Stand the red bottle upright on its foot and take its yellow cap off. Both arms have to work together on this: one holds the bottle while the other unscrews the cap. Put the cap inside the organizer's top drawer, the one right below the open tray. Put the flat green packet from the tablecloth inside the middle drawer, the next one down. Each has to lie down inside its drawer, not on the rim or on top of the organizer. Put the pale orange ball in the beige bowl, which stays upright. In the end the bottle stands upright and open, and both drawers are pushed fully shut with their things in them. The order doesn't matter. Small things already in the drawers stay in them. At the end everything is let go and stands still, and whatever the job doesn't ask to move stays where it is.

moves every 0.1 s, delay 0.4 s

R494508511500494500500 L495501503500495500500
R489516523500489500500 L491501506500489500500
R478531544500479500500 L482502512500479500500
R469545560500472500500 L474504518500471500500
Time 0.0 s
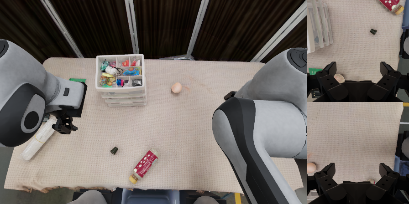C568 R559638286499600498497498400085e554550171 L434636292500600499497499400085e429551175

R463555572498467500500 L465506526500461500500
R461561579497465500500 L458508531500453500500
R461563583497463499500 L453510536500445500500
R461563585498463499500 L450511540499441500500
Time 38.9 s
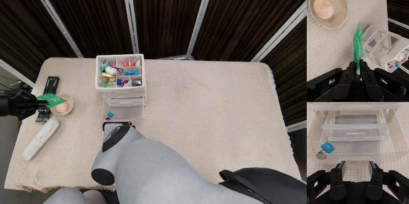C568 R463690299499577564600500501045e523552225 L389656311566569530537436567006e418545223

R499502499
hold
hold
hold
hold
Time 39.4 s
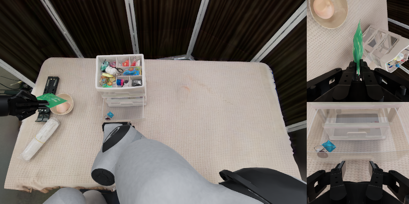C568 R463690299498577564600500503045e523552225 L389656311566569530537436567006e418545223

hold
hold
hold
hold
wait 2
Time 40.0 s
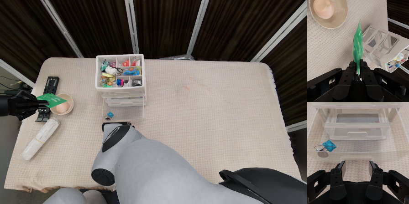C568 R463690298498577564600500503045e523552225 L389656311566569530537436567006e418545223

hold
hold
hold
R500497494496501500500
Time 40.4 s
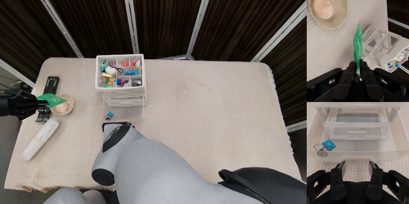C568 R463691298498577563600500503045e523553226 L389656311566569530537436567006e418545223

R501495488492501500500
R508492483487502500500 L516498500497499503494
R517488481485502499500 L532496499494497506494
R540482484484501499500 L559493496490495511494
R561478487483500499500 L580492494486492516494
R578475489482500500500 L593491492484490519494
R588474489482500501500 L597491490484488520494
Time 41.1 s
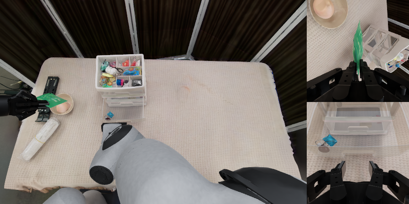C568 R462691295499583556600500502045e525552225 L391656311566569529536436568006e422544221

R589473487483500501500 L591496493485486517494
R585474484483499502500 L582501497487483512494
R568478482486499503500 L575507504488481507494
R553482482488498503500 L572511510488480502494
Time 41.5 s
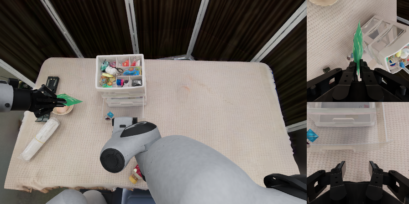C568 R483687294502592539600498501045e540547222 L420652310555582518540456580006e438544210

R533488483492498502500 L571514515488480500494
R518492485495499501500 L572514518488480498494
R508496487496499501500 L564512519489483498494
R504498489497499500500 L556510520491485497494
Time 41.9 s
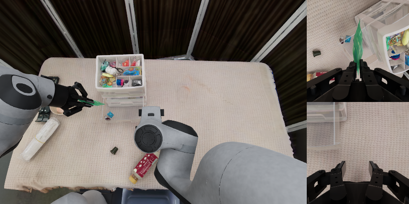C568 R501682293501596528600499501045e553544216 L442651310547587513532469590006e450546201

R504499491 L536507518495490497494
R503499492 L520506515498493498494
R502498493 L508505512500496498494
R501498495 L504504510501497499494
